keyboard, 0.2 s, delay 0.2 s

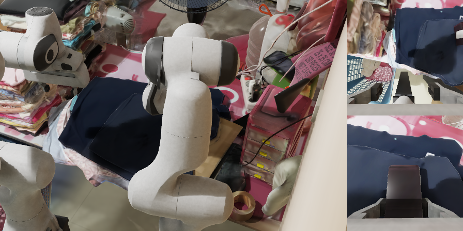R 21 1124 1122, -2 98 20, 100 1 4, 48. L -357 915 1007, 1 100 -1, 98 -1 -20, 78. Camera 1228, 0 72 70, 100 0 0

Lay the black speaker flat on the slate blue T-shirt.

R> x11
